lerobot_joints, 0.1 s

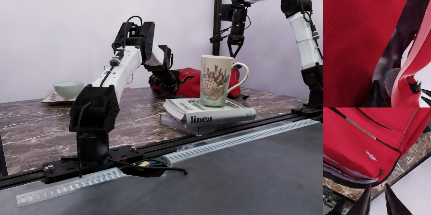R joints 6 113 112 -83 -3 -40, 395 -370 172, 9 6 -99, 69 -72 2, 29. L joints -46 155 128 -7 12 -78, 468 -123 29, 41 -72 -56, 23 -51 83, 0. Camera -552 563 269, 83 -49 -25, -51 -86 -1
{"right_j1.pos": 6.2, "right_j2.pos": 112.9, "right_j3.pos": 112.1, "right_j4.pos": -83.1, "right_j5.pos": -2.6, "right_j6.pos": -40.4, "right_grip.pos": 32, "left_j1.pos": -45.6, "left_j2.pos": 155.4, "left_j3.pos": 127.6, "left_j4.pos": -7.1, "left_j5.pos": 12.4, "left_j6.pos": -78.5, "left_grip.pos": 0}

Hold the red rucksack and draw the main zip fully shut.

{"right_j1.pos": 7.7, "right_j2.pos": 112.9, "right_j3.pos": 107.4, "right_j4.pos": -76.1, "right_j5.pos": 1.1, "right_j6.pos": -41.7, "right_grip.pos": 32, "left_j1.pos": -44.7, "left_j2.pos": 155.6, "left_j3.pos": 127.2, "left_j4.pos": -9.1, "left_j5.pos": 11.7, "left_j6.pos": -78.6, "left_grip.pos": 0}
